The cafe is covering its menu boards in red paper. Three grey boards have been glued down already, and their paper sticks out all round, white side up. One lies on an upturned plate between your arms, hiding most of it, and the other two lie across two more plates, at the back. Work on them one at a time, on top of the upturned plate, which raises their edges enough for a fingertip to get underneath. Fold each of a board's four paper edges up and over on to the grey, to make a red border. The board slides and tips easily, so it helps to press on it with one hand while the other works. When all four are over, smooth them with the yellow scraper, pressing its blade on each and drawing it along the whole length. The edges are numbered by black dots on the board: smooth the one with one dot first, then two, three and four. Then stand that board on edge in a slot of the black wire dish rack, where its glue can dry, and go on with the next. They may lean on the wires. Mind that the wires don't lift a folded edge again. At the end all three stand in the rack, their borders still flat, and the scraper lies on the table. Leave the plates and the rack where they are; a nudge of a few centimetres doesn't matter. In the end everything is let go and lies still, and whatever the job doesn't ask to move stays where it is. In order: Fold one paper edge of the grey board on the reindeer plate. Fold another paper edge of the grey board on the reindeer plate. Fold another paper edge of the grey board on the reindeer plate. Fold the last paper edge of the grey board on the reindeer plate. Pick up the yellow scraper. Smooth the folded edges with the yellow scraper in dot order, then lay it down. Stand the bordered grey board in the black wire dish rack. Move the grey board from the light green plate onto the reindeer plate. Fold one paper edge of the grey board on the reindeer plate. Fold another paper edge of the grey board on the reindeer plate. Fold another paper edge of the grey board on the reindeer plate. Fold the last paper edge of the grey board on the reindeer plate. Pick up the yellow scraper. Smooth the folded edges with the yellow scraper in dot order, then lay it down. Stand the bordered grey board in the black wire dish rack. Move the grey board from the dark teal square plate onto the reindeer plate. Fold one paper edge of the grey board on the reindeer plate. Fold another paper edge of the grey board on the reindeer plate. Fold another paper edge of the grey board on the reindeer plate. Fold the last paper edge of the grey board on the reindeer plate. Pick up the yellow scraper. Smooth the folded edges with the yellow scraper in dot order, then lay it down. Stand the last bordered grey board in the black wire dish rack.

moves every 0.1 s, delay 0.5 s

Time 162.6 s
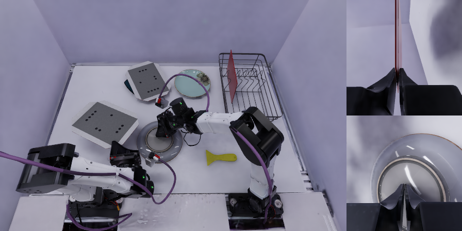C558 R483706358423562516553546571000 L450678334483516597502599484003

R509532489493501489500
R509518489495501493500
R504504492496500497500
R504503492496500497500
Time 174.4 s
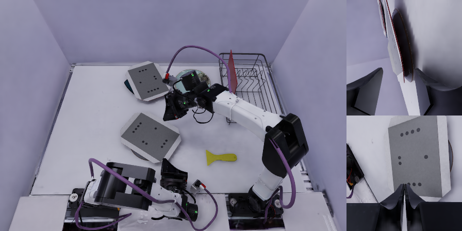C558 R494674360425565514554547570000 L497705323507527596497596473049

L501500496
L501500497
L501500497
L501500497
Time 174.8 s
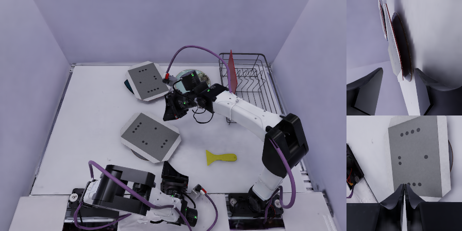C558 R494674360425565514554547570000 L499705320511527596496596473049

L501500497
hold
hold
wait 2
R491512498500499494500 L497487502501499500460
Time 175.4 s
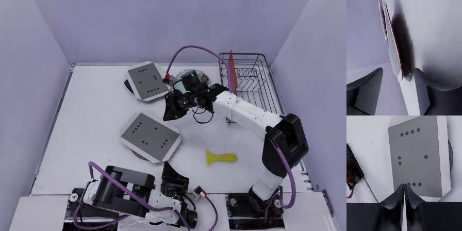C558 R494674360425565514554547570000 L499705319513527595496596473049

R482524496499499487500 L495473502501500501460
R479526495499498486500 L495469502501500500462
R476531489498497483500 L487469505494500502489
R478532487498498480500 L477474508489501505500
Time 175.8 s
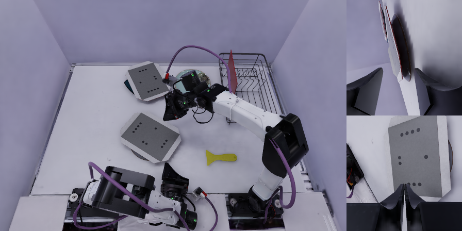C558 R494674360425565514554547570000 L499705319513527595496596473049

R484524491499499483500 L475483509488501508500
R487527491499499485500 L471492510484501510500
R494530490498499487500 L468501511481501512500
R496522492498500490500 L471505509483501512500
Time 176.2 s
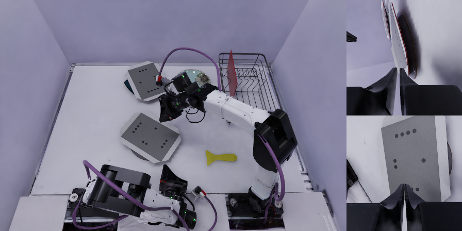C558 R489681360431571514557542570000 L498701319513527595495596473002

R497524494499500493500 L469505509480502512500
R498524493499499496500 L469506509478503513500
R498517494 L473507507482503512500
R499520494499499497500 L479513505485504509500
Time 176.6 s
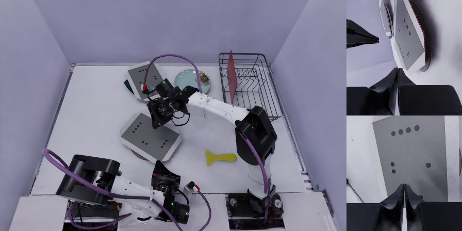C558 R483691358443581512562534571000 L488694322511538592490592463000

R499522493498499496500 L485522502487505509500
R499523493497499496500 L488536501490504508500
R500524492496499495500 L496541501492503503500
R500524492496499495500 L506544499495503499500
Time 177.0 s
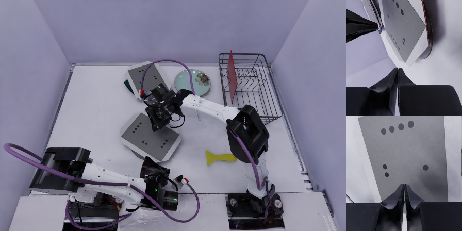C558 R482697358446583512564531571000 L477693326506554584484584448000

R499523492496499495500 L509548498496502498500
R499515493498499497500 L510535499496501496500
R503514491498499495500 L511521499496501495500
R509520487496498492500 L512508499496501494500
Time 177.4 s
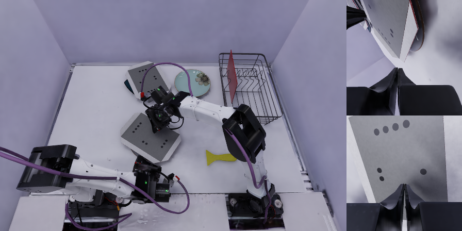C558 R482701359448585511565531570000 L471699326503560580475578442000

R513525484495498490500 L509505499497501496500
R517529483494499488500 L506504499497501498500
R519532481493499487500 L505504500497501498500
R520533481493499487500 L504504500497501499500
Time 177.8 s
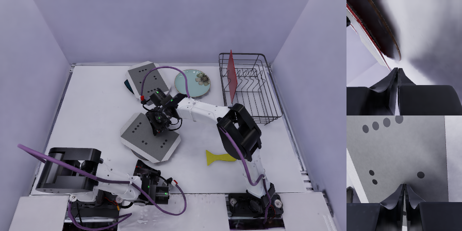C558 R482706359450586509565531569000 L471711326502561579472576442000

R522535480493499486500 L503502500
R524537479492499485500
R525539478492499484500
R527541477492499483500
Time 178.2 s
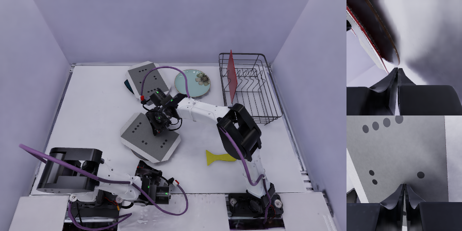C558 R482706359450586509565531569000 L473711326504562578475577441000

R529544476491499482500
R531545475491499481500
R531545475491499481500
R531545475491499481500
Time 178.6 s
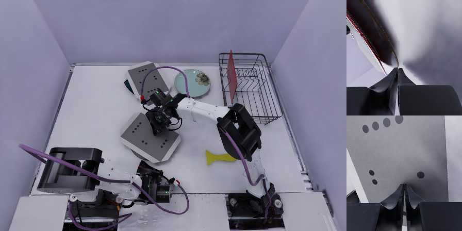C558 R482706359450586509565531569000 L473712326505564577474575439000

R530545475491499481500
R530545475491499481500
R530545475491499481500
R530545476491499482500
R530545476491499482500
R530545476491499482500
R530545475491499481500
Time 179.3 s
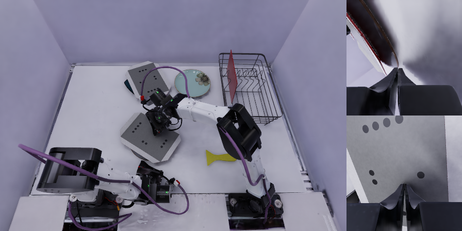C558 R482706359450586509565531569000 L473712326505564577475575439000

R530545475491499481500 L507500501501499494500
R531545475491499481500 L516500502501499489500
R530545476491499481500 L521499505502497484500
R530545476491499482500 L523496507503496482500
R530545476491499482500 L515489509509497487500
R530545476491499482500 L508481510515498493500
R530545475491499481500 L502475510518499497500
R531545475491499481500 L498473510519499500500
R530545475491499482500 L503474511519497495500
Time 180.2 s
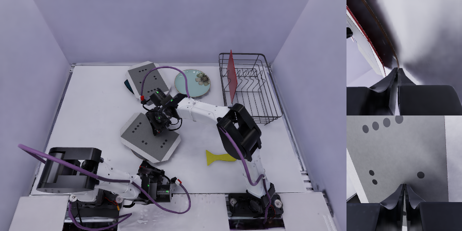C558 R482706359450586509565531569000 L477712327510563577482577439000

R530545475491499482500 L508476512516495490500
R530545475491499482500 L515481511512495483500
R531545474490499481500 L520485511509494478500
R531545474490499481500 L525489512505494474500
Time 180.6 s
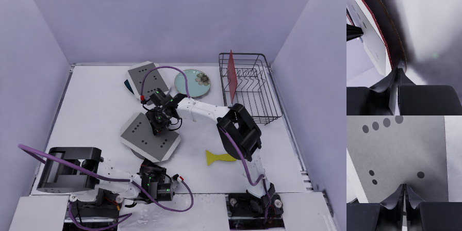C558 R482706359450586509565530569000 L478709329511555583486583447000

R531545474490499481500 L527492512502493472500
R530545475491499482500 L527498510497495474500
R530545475491499482500 L527504507493498477500
R530545475491499482500 L526513501487502482500
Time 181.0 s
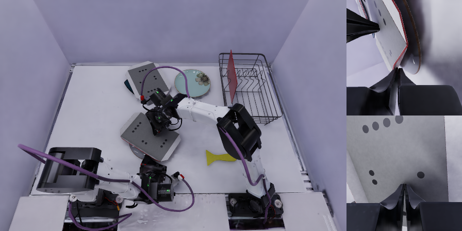C558 R482706359450586509565530569000 L480705331512545588493589455000

R531545474490499481500 L524520497483505487500
R531545474490499481500 L517509496491503491500
R531545474490499481500 L511497497500501493500
R530545475491499482500 L508490498506499494500
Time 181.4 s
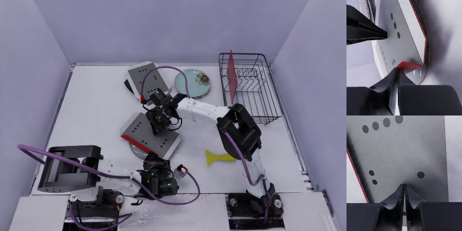C558 R482706359450586509566530569000 L484704335515543589513588455000

R530545475491499482500 L506483499511497494500
R530545475491499482500 L507470500510497494500
R531545474490499481500 L509459501508497494500
R531545474490499481500 L519460503503491491500
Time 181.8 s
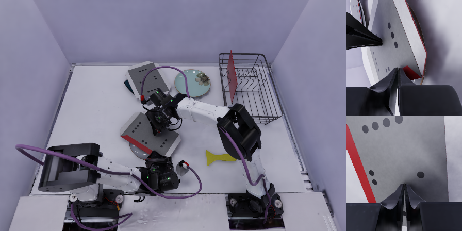C558 R482706359450586509566530569000 L486706336518547587519585450000

R531545474490499481500 L529465504499486488500
R530545475491499482500 L535480504496482487500
R530545475491499482500 L531496503494480489500
R530545475491499482500 L527504504492478490500
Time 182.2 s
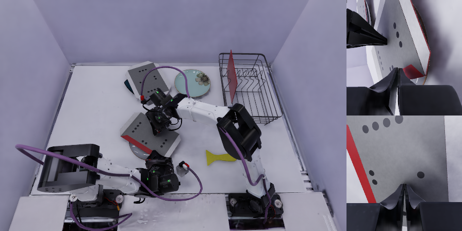C558 R482706359450586509566530569000 L486702336517542589519587455000

R531545474490499481500 L527505504492477489500
R531545474490499481500 L528505503491477487500
R531545474490499481500 L527509501490477487500
R530545475491499482500 L518519500492482491500
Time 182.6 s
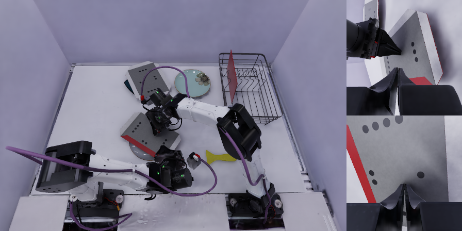C558 R482706359450586509566530569000 L498692337512542590537582456000

R530545475491499482500 L511527498494487494500
R530545475491499482500 L502534497496493498500
R531545474490499481500 L502533497497496498500
R531545474490499481500 L504530499499497497500
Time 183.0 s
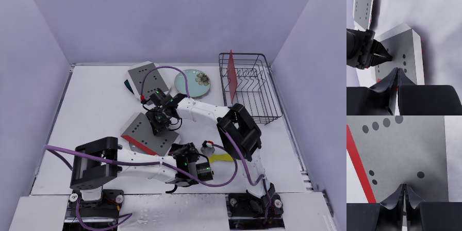C558 R482706359450586509566530569000 L509691339499548588555574460000

R531545474490499481500 L504524499499498497500
R530545475491499482500 L504524500499498498500
R530545475491499482500 L504522500
R530545475491499482500 L504522500
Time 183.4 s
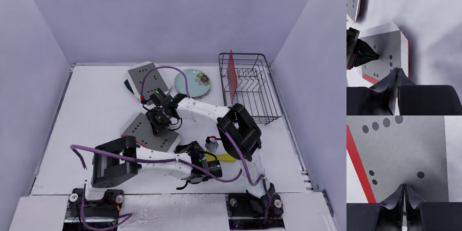C558 R482706359450586509566530569000 L511698339492552585560571462000

R531545474490499481500 L502522500
R531545474490499481500 L502522500
R531545474490499481500 L502521500
R530545474491499482500 L502521500
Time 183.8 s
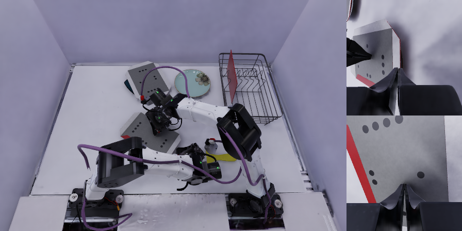C558 R482706359450586509566530569000 L511702339492552585561570463000

R530545475491499482500 L502518500
R530545475491499482500 L502515500
R531545474490499481500 L502512500
R531545474490499481500 L502511500
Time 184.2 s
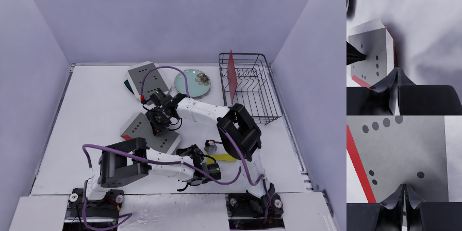C558 R482706359450586509566530569000 L511705339492552585561570463000

R531545474490499481500 L501511500
R530545475491499482500 L501510500
R530545475491499482500 L501506500
R530545475491499482500 L501502500
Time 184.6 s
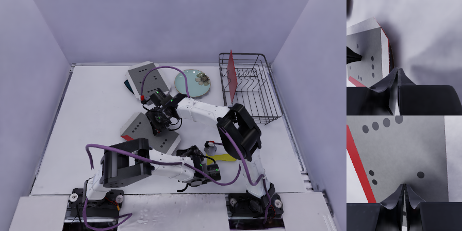C558 R482706359450586509566530569000 L512708339492552585561570463000

R531545474490499481500
R531545474490499481500
R531545474490499481500
R530545475491499482500
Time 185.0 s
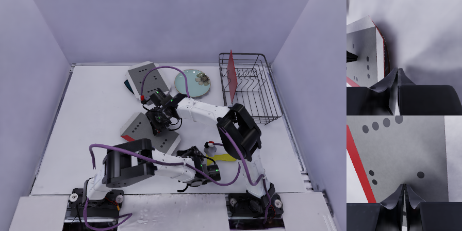C558 R482706359450586509566530569000 L512711339491553584562569463000

R530545475491499482500 L494500501499499503500
R530545475491499482500 L487500502498498506500
R531545474490499481500 L483499504498498508500
R531545474490499481500 L480498505499498509500
R531545474490499481500 L485490505505500509500
R530545475491499482500 L489482504511502509500
R530545475491499482500 L494475505516503509500
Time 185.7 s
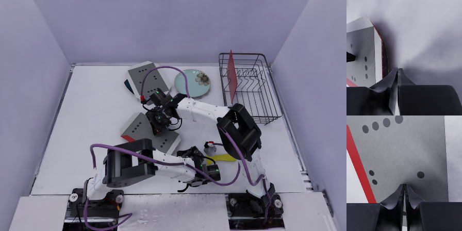C558 R482706359450586509566530569000 L512711339491553584563569463000

R530545475491499482500 L495470506519504509500
R531545474490499481500 L492472506516503510500
R531545474490499481500 L488475507514502512500
R531545474490499481500 L482480508509500514500
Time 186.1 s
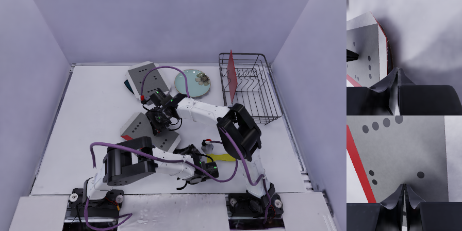C558 R482706359450586509566530569000 L508710340487552584560572465000

R530545475491499482500 L479483507506499515500
R530545475491499482500 L476488506501498515500
R530545474491499482500 L473491508499497515500
R531545474490499481500 L474497507495495512500
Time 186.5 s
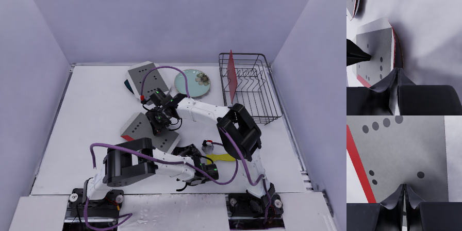C558 R482706359450586509566530569000 L507706342486542590557577472000

R531545474490499481500 L475503505491494510500
R531545474490499481500 L480511500486494506500
R531545474490499481500 L486518496483494501500
R531545474490499481500 L493507495491498502500
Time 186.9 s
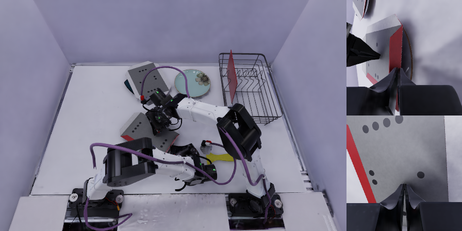C558 R482706359450586509566530569000 L504704343482540590551582474000

R531545474490499481500 L496498495497501504500
R531545474490499481500 L497490497502503506500
R531545474490499481500 L498484498507505508500
R531545473490499481500 L494470495506505507500
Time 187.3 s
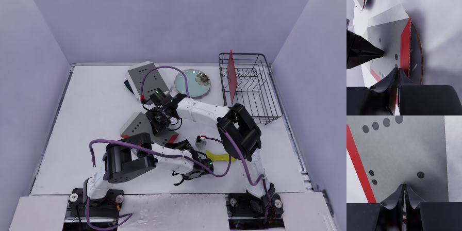C558 R482706359450586510565531569000 L498705345474544586549583472000

R531545473490499481500 L489457495505504506500
R532545473490499481500 L484458493503504502500
R532545473490499481500 L483461493502503498500
R531545473490499481500 L483471493501503496500
R532545473490499481500 L487481493500503498500
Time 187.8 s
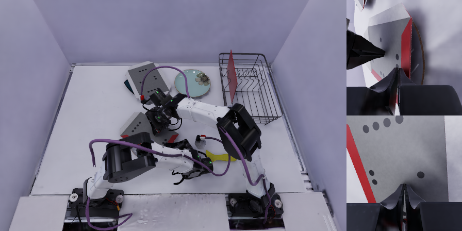C558 R482706359450586510565531569000 L498705345474543586547584473000

R532545473490499481500 L490487493499504498500
R532545473490499481500 L493489494498504497500
R531545473490499481500 L494489493498504496500
R531545473490499481500 L496489494498503495500
